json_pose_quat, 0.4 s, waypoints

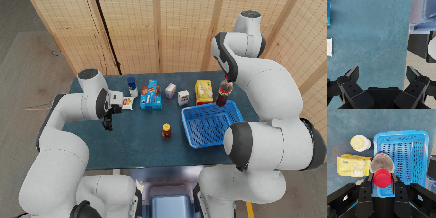R 489 -342 379, -4 -3 -100, -100 -6 4, 29. L 323 247 300, -5 0 -100, -100 0 5, 85. Camera -121 2 1122, 51 -1 -86, -6 -100 -2
{"right": {"position": [0.489, -0.342, 0.379], "rotation": [0.022, 0.729, -0.684, -0.005], "gripper": 0.029}, "left": {"position": [0.323, 0.247, 0.300], "rotation": [0.017, 0.706, -0.708, -0.015], "gripper": 0.085}}

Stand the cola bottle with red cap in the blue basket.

{"right": {"position": [0.432, -0.375, 0.336], "rotation": [0.002, 0.747, -0.665, -0.001], "gripper": 0.000}}
